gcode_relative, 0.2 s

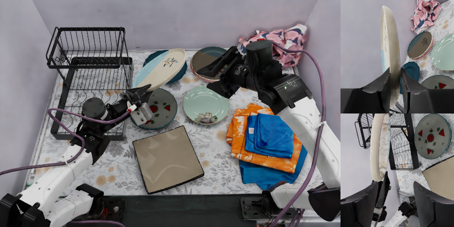R 302 -75 361, 67 55 -49, -20 -50 -84, 56. L 299 98 311, 58 -81 7, -51 -44 -74, 13. Camera -185 18 964, 52 2 -86, 0 -100 -2

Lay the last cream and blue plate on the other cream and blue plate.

T1 G91 G1 X-0.1 Y1.1 Z5.5 A0.0 B0.1 C0.2 S56.6
T2 G91 G1 X-3.3 Y-6.7 Z-6.2 A1.6 B-1.5 C-1.4 S0.0
